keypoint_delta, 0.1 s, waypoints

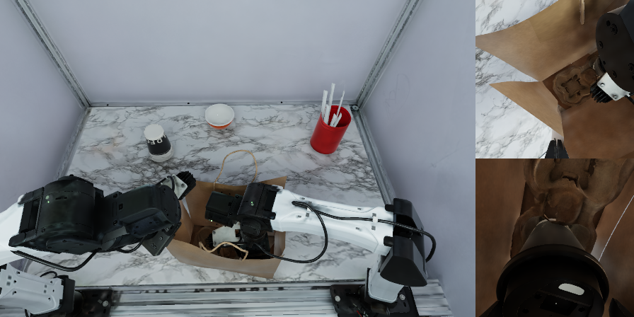R 41 694 210, 2 100 5, -12 -5 99, 82. L -133 526 204, 27 87 41, 77 6 -64, 2. Camera 827, 1 83 56, 100 -1 0

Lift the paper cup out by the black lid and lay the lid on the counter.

R503500500496501496495500504 L499502500497500501504500496
